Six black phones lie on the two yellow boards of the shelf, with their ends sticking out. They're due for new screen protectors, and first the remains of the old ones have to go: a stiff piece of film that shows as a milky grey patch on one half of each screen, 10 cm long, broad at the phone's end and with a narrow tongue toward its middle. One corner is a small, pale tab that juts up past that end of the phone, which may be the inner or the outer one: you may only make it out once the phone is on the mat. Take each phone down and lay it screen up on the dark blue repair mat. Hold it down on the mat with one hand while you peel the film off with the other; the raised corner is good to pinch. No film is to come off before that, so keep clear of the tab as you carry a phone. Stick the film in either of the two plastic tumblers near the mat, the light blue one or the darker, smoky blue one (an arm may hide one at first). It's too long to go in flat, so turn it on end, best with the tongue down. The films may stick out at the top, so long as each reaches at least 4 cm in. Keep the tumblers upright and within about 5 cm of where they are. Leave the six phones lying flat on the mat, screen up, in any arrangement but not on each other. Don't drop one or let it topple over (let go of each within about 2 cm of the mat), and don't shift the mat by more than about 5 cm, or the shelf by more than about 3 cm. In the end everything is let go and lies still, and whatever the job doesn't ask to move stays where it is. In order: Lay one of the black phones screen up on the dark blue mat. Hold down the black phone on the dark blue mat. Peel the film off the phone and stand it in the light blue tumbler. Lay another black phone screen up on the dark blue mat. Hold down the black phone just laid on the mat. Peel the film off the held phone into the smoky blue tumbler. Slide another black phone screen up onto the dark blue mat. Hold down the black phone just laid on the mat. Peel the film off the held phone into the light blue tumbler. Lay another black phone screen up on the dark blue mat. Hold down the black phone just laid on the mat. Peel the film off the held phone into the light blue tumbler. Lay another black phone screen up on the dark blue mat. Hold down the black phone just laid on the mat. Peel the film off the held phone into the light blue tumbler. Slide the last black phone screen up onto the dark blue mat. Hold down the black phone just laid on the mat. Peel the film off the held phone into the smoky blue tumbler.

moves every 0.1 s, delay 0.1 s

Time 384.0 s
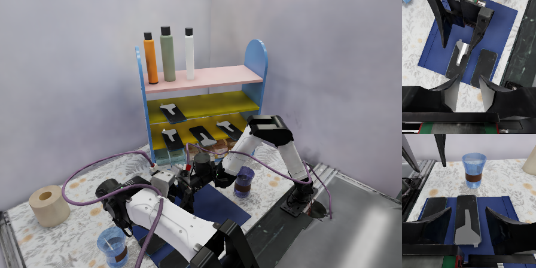C533 R471664383421508439439506579066 L473650364535566567589498455039

R520535520486519465476
R521535521486520466486
R522531522486520467482
R521528523486521468491
R521528525486521468491
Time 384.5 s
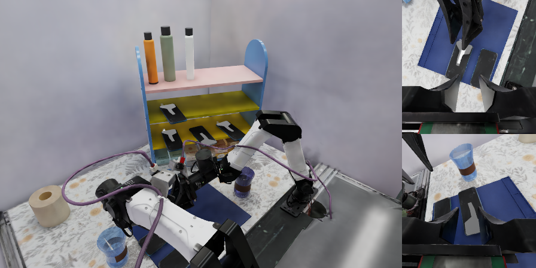C533 R474666387416520450457531585036 L473650364535566567589498455039

R522530525486521468500
R524532526486521468500
R525532525486521468500
R526532525486521468500 L500505504500502500500
R526532524486521468500 L500509508500504500500
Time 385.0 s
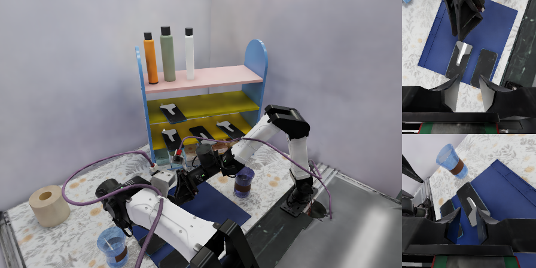C533 R477666393413534463486554583030 L473650364535566567589498455039

R526531524486521468500 L499521517500508500500
R526529524486521468500 L498530524501512500500
R523525522487519471495 L499538529501515500500
R520519521488518474495 L500542531501516500500
R518516518490516477500 L500538530503515501500
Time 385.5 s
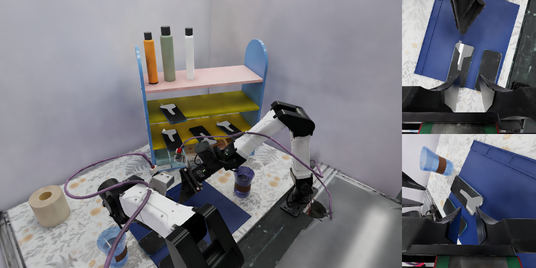C533 R482670398418550472515566574027 L471659370543567561584495446039

R517517515490516477500 L501535528504515502500
R516519513491515478500 L501532525504514502500
R515520511491514479500 L503529522504513501500
R514520510494512482500 L504520515504509500500
R511524507495511483500 L504515511504507500500
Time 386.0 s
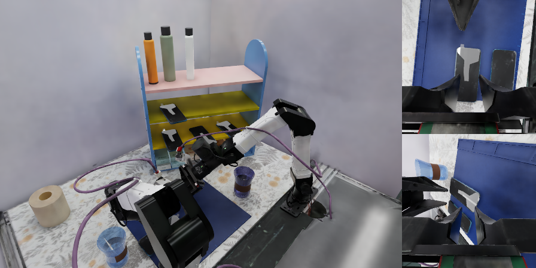C533 R483670401423560477535570563026 L470672379551568553575495434039

R509528505496510484500 L505512509504506500500
R507530503496509484500 L507514507503505499500
R507534501497507484500 L508515506502505498500
R509536501498507484500 L509514504502504498500
R510534500498506485500 L510514502502504498500
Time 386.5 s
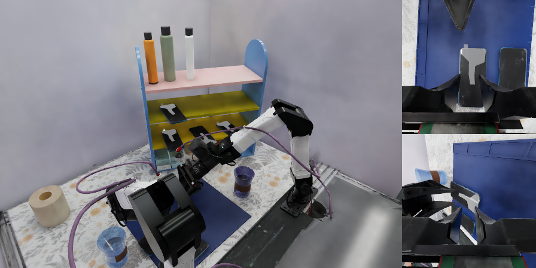C533 R481671402426564480545570555026 L469676382552568552572499430039

R509533498499505486500 L511514500501503497500
R508531497499504487500 L511513499501503497500
R509531498500504488500 L511512499501503497500
R511529499500503488500 L511509499501503497500
R512527501501503489500 L511507499501503497500
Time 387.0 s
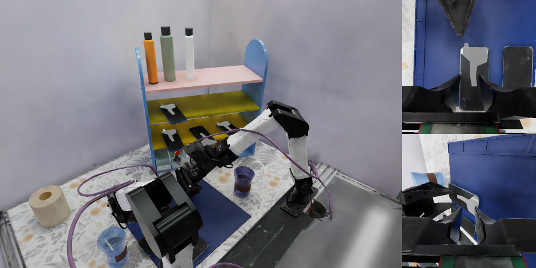C533 R480674400427566480549570552026 L468679382552568552571500430039

R512526502501503489500 L511505499500502496500
R512525502501502489500 L512505498500502496500
R512525502501502490500 L512505498500502496500
R512525502501502489500 L512504498500502496500
R513524501501502490500 L511503499500502496500
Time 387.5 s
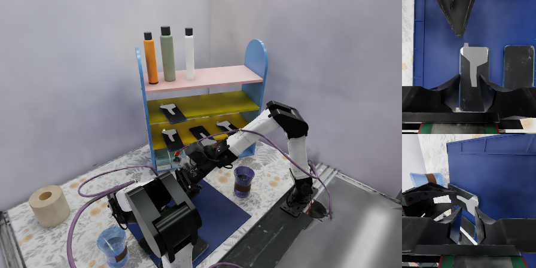C533 R480675400428567481550569552026 L469680382552568552570500429039

R511518501501501492500 L508502500501501497500
R507509501501501496500 L504501500
R504504501 L502500500
R502502500
R502501500
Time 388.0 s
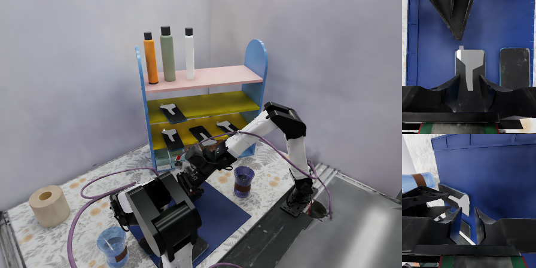C533 R483680401433572482556565552026 L472681382555566551569498428039

R502501499
R502501500
R502501500
R502501500
hold
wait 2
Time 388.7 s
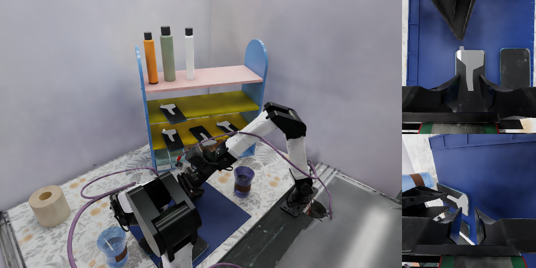C533 R483681401434573483557564552026 L472681382555565551569498428039

R499498500
R499498500
R499498500
R498497500
R498497500
R498497500
R499497500 L500505501
R499498500 L501511502
R496501496499499501500 L501516501
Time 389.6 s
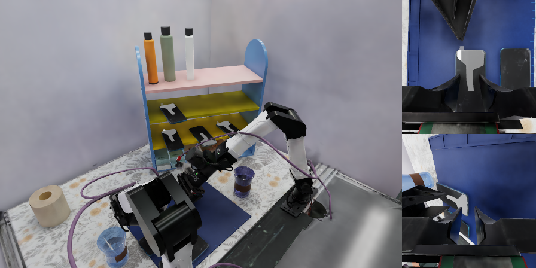C533 R483681401433572483556564552026 L471681382555565552569499428039

R492504492499498502500 L502519500
R490507490 L501518499497499500500
R490510490 L500516498496499500500
R490511491499499499494 L499516495494499501500
R490508493499500499494 L498518492493499502500
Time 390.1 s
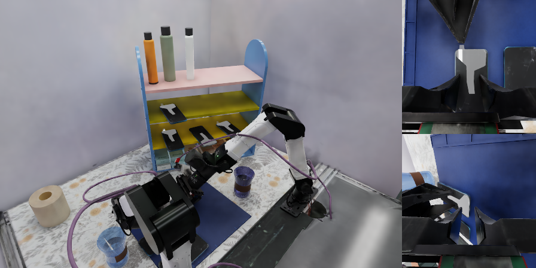C533 R482682399432571481555565552025 L472685382555565553569500428039

R489504495 L498520490492499502500
R488501496 L497523488491499503500
R489501496 L497525486489499504500
R490502497 L496527484488499504500
R490503497 L495529483487500505500
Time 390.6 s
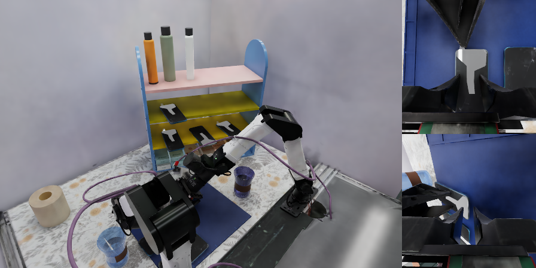C533 R481684397433572481555565552020 L471685382554565553570499428039

R490503497 L496530482487500505500
R491502498 L496530482487500505500
R491501498 L496530482487499505500
R491499498 L496530482487499505500
R491499499 L496530482487499505500
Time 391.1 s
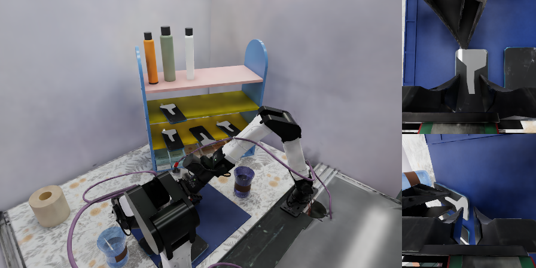C533 R481685397433572480555565552020 L471685382554565553570499428039

R492500499 L496530482487500505500
R493500499 L496530482487500505500
R497501499 L496530482487500505500
L496530482487499505500
L496530482487499505500
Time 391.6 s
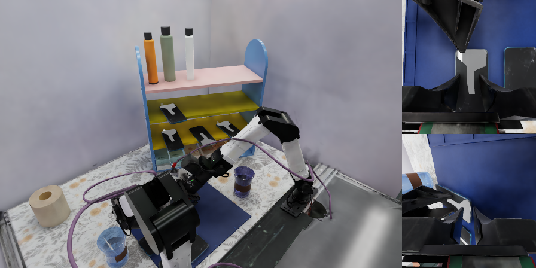C533 R479685396433571480555566552020 L471685382554565553570499428039

L496530482487499505500
L496530482487500505500
R500501502500500500489 L496530482487500505500
R501502502500500500488 L496530482487500505500
R501502502500500500483 L496530482487499505500
R501502502500500500491 L496530482487499505500
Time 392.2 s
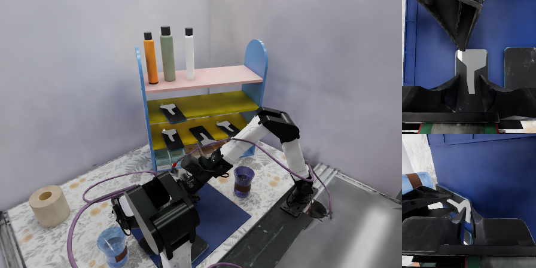C533 R479685396433572481555565552005 L471685382554565553570499428039

L496530482487500505500
L496530482487500505500
L496530482487500505500
L496530482487499505500
R500497499 L496530482487499505500
R500494498 L496530482487500505500
R499489498 L496530482487500505500
R498484498 L496530482487500505500
R497478498 L496530482487499505500
R496472497 L496530482487499505500
R498466499 L496530482487500505500
R499461500 L496530482487500505500
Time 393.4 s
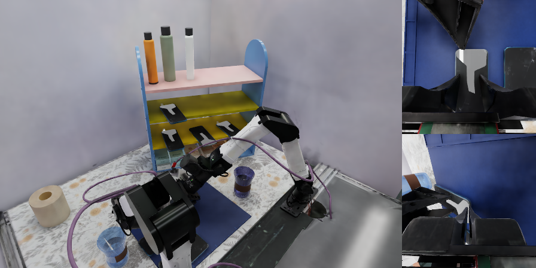C533 R479684397435574481557564552001 L471685382554565553570499429039

R503458503500499504499 L496530482487500505500
R507459507 L496530482487499505500
R512466509 L496530482487499505500
R515474511 L496530482487500505500
R515482511 L496530482487500505500
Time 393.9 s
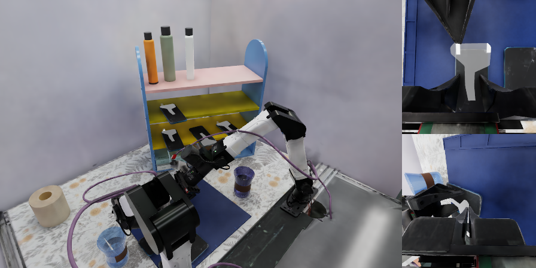C533 R479674397431570481554567552001 L471685382554565553570499429039

R516488509501499497499 L496530482487500505500
R515493504501498497499 L496530482487499505500
R514495502500498497499 L496530482487499505500
R512495502500498497499 L496530482487500505500
R512495502 L496530482487500505500
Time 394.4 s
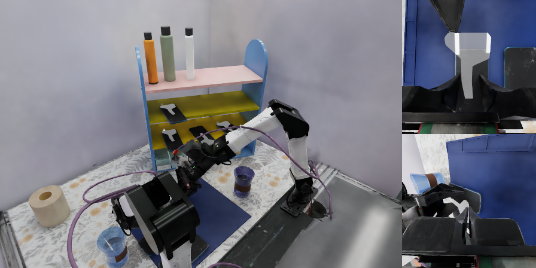C533 R480671399431570481554567551001 L471685382554565553570499429039

R511495503 L496530482487500505500
R511495503 L496530482487500505500
R509495502 L496530482487500505500
R507497501 L496530482487499505500
R505501500 L496530482487499505500
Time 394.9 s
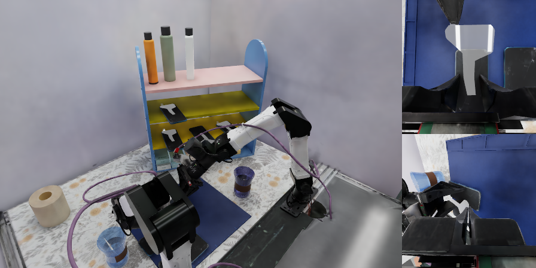C533 R482669400432570481554566552001 L471685382554565553570499429039

R503505500 L496530482487499505500
R502506500 L496530482487500505500
R501505500 L496530482487500505500
R500504500 L496530482487500505500
R500503500 L496530482487500505500
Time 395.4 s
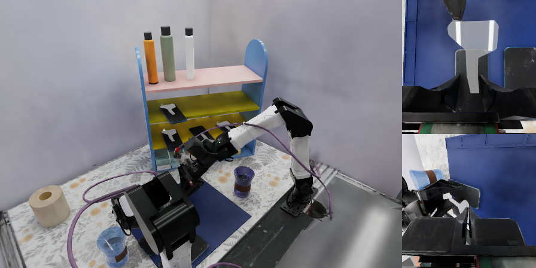C533 R483669400433571480554566552001 L471685382554565553570499429039

R499502500 L496530482487500505500
R499502500 L496530482487499505500
R499502500 L496530482487499505500
R499502500 L496530482487500505500
R499502500 L496530482487500505500
R499502500 L496530482487500505500
R499502500 L496530482487500505500
R499502500 L496530482487499505500
R499502500 L496530482487499505500
L496530482487500505500
L496530482487500505500
R503497504503500501499 L496530482487500505500
R507493508505499501499 L496530482487499505500
R515483516511496503499 L496530482487500505500
R522471523516493505499 L496530482487500505500
R528461525522491506499 L496530482487500505500
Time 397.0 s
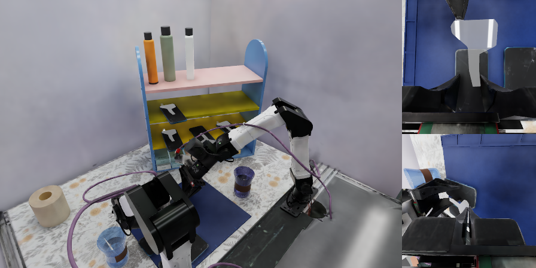C533 R485670401434573481554563556001 L471685382554565553570499429039

R530457525525490507499 L496530482487499505500
R532463521528489505499 L498523487490500503500
R534473519529489502499 L499516492494500501500
R535480517529489500499 L501507496496500500500
R535481515530489499499 L502497500498500499500
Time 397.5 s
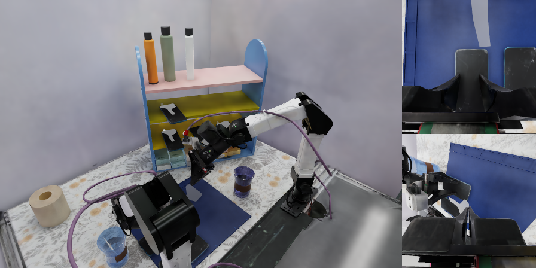C533 R494656409429570492540550577001 L471685382554565553570499429039

R536480513530489498499 L496487495500496499500
R535478512530489498499 L490476490502492498500
R535478512530489497499 L487462494505485498510
R534479514529490496499 L487452498507481496510
R526483512523492496499 L495462502505484495507
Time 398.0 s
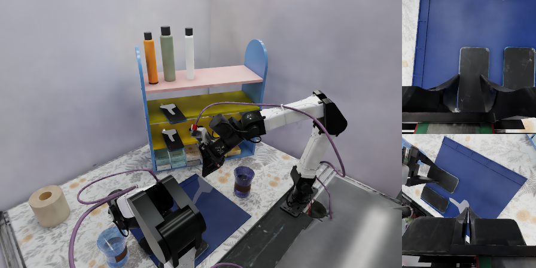C533 R504650412429570504528523593001 L468678382549564559575504434045

R524482511521493497499 L504471513503485493519
R522479511520494497499 L508479524502485492519
R521475509520493498499 L509480532503484493513
R521471509520493499499 L510478538504484495515
R520469510520493500499 L505478542504482497514
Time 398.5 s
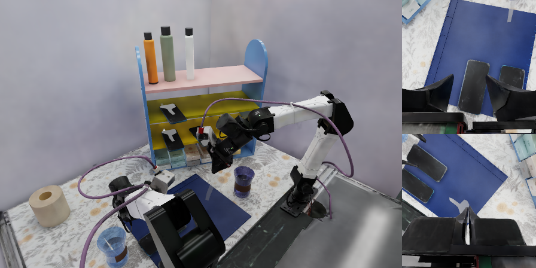C533 R512648415433573513519500598001 L471666387543557570584503446069

R521469510521493499499 L503478545505480499510
R516473509516495500499 L497485534503483500500
R516473509516495499499 L495483535505482500505
R517473510516495499499 L494480538505481500505
R520471509518494498499 L498476545507480501500
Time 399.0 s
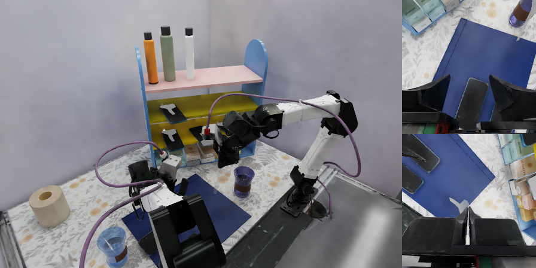C533 R518643417435573520509481598001 L477661400534553577592500460085

R517473508514496499499 L497479538506484501500
R518473509515496499499 L493476542507483501500
R519474510516495498499 L491473545508481501500
R522472510518494497499 L495470551509480502500
R518473509514496499499 L496474542508484502500
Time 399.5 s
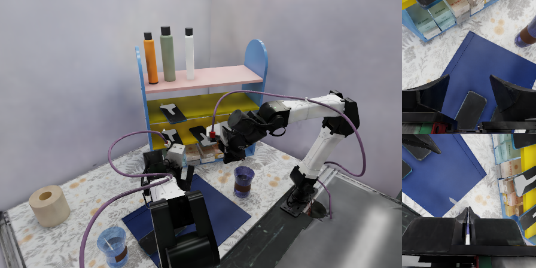C533 R523640418436573525500467594001 L481657410526552582595500470085

R519473510514496498499 L494472542509483502500
R520474510515495497499 L492471544509481501500
R523473510517494495499 L495468551510480501500
R525471510519493494499 L500466553511480501500
R526472511519494494499 L498467549511480500500
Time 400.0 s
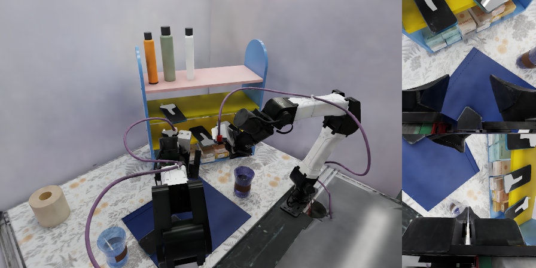C533 R529635419439573531488453587001 L486650425514548587599501483085

R525474512518494495499 L494470543510481500500
R522478512514496496499 L491474534509483500500
R520480512513497496499 L490476530509485501500
R518481511513497497499 L491478526508486501500
R516482509512497497499 L493477526509488501500
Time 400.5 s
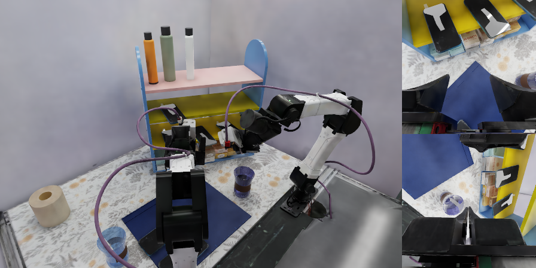C533 R534632420442573536479443579001 L488646434505545589600501494085

R515484509511497498499 L494478524508489501500
R514484509510498498499 L493480522508490501500
R512483509509498500499 L493481519508491501500
R510487508508499500499 L493483518507491501500
R508490508507499500499 L493482518507491501500
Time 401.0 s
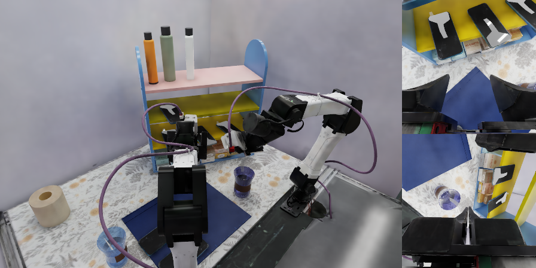C533 R537631421444572540472438573001 L488644438499544590600501500085

R508493507507499500499 L494480520508491500500
R508494507507499500499 L494482517507492500500
R508494506506500500499 L493485514506493501500
R507494507505500500499 L493486512506493501500
R506493506505501501499 L493487511506494501500
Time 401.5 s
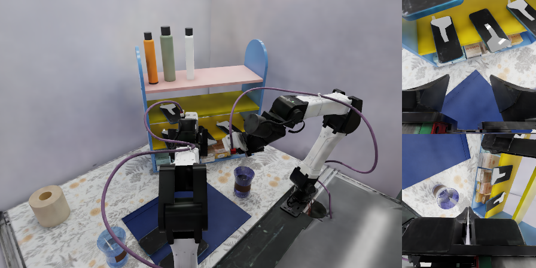C533 R537631421444572541470436571001 L489642441497542591600501503085

R507493506504501501499 L493487511506494501500
R507493506504501501499 L493487511506494501500
R506494506504501501499 L494487510506495501500
R505496505 L496489508505496501500
R503499503 L498492505503498500500
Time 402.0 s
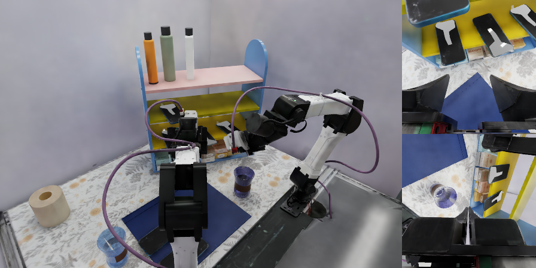C533 R538629422443569543472433569001 L487640443493539592600502507085

R502501501 L499496502
hold
L500502499
L500502499
L500502499
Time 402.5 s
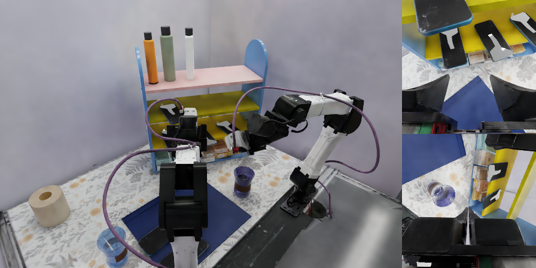C533 R539629423443569545471433568001 L487639444492537592600502508085

L500502499
L500502499
L500502499
L500502499
L500502499
L500502499
L500502499
L501502499
L501502499
L501502499
L500502499
L500502499
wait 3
R500507500
R500513500
R500525499
R498531499
R497535498498500503499
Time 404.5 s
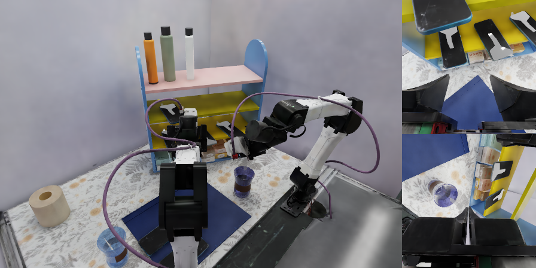C533 R540637423446571546468433567001 L487639444492538592600502508085

R495535497497500505499
R492532496497500506499
R491529496497500506499
R490520496497500506499
R491514496497500506499
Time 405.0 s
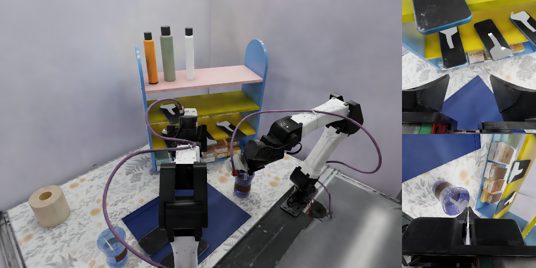C533 R541652424447571546467433566001 L487639444492538592600502508085

R492506496497500506525
R493502497497500505525
R497491495496499505521
R501484493495498504500
R509473488493496503500 L506500503501498500500
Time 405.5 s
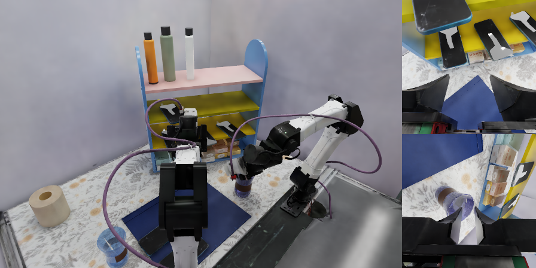C533 R540654423444570545469433567025 L487639444492538592600502508085

R515464483491494502500 L511499507502495500500
R513465483491495502500 L511499508502495500500
R517482477489495501514 L518496514503491500500
R522501471489495499514 L522490520506487500500
R524510468488494498509 L523484523507485500500
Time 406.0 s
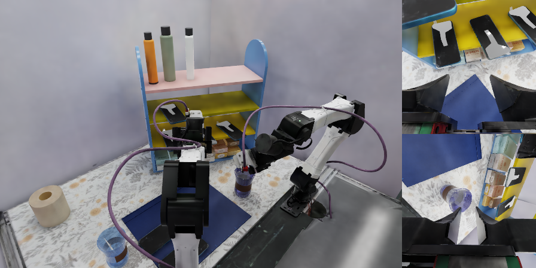C533 R544646416438571533464437569038 L494642446489539591599503511085

R522517470488495499500 L527484524508482500500
R521522475489498498500 L525484525508480500500
R519525475490498498500 L525485525508477499500
R513518480492499499500 L516489517506481499500
R511516481491500500500 L506493521505482499500
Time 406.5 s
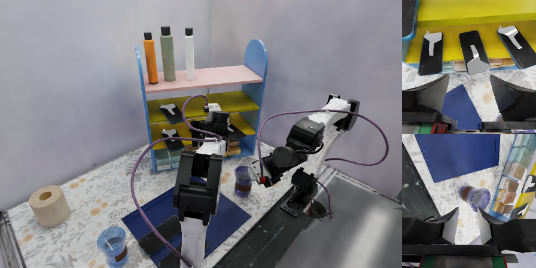C533 R551652406437575522457443570038 L508639456477532592597503524085

R509514480490500501500 L498496528504482500500
R508513480491500501500 L496494531504483500500
R506511483492500501500 L490500531503487500500
R503508486492501501500 L484504524501491500500
R502506489493501501500 L483501523502493500500
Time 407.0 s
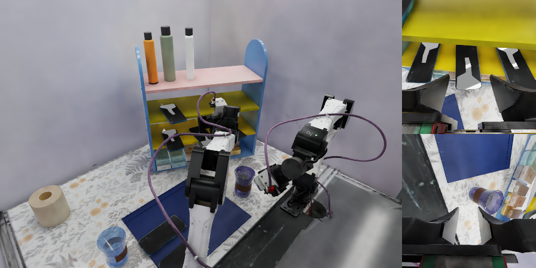C533 R555658400437576515454447572038 L511639469464528589593501537085

R501504491494501501500 L485498516502495500500
R501502493495501501500 L483501512502495500500
R500501495495502500500 L484505509501496500500
R500500496496502500500 L487505510501496500500
R500500496496502500500 L489504510501497500500
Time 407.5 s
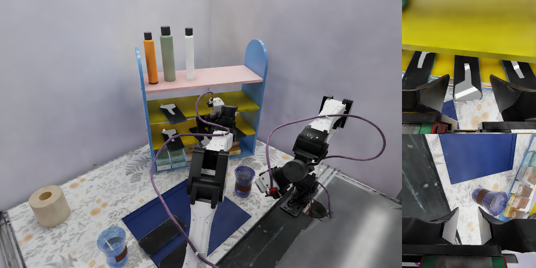C533 R555659399436576513454449573038 L508641473462528588592501539085

R500500496496501500500 L491501508502497500500
R500500497497501500500 L491501505
R500499498 L492500504502498500500
L492501505
L492504505501498500500
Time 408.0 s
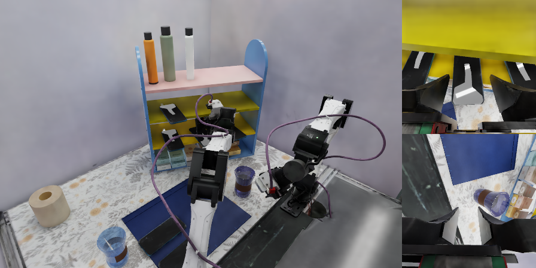C533 R555659398436576512455451575038 L507644475461529588592501540085

L492503504
L493502504
L494498503
L494496503
L494496503
